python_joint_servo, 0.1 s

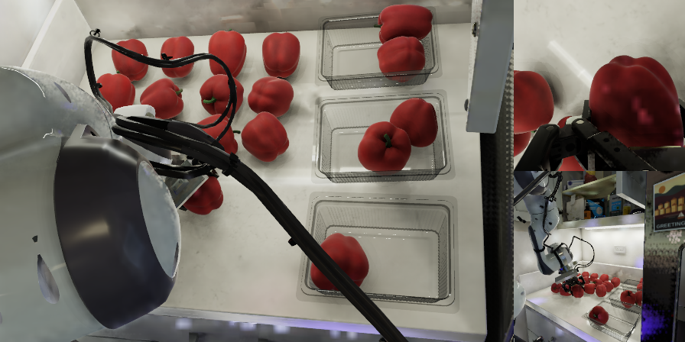R joints -2 5 14 -143 -52 151 25, 502 79 52, 30 -30 -91, -48 78 -41, 74. Camera -34 -200 848, 57 18 -80, 1 -98 -21
arm.servo_j([-0.027, 0.083, 0.252, -2.490, -0.911, 2.636, 0.431])
arm.gripper.move(0.074)

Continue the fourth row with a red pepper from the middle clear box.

arm.servo_j([-0.023, 0.143, 0.250, -2.455, -0.950, 2.659, 0.484])
arm.gripper.move(0.034)
